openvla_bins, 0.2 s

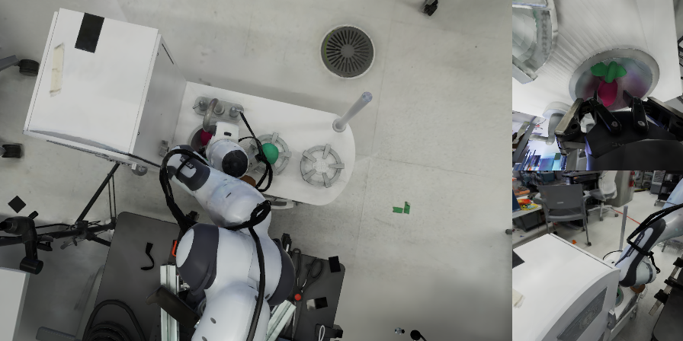R -147 -88 1366, -28 -21 94, -81 58 -11, 61. Camera 1351, 0 -8 -100

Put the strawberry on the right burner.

127 127 131 128 128 128 179
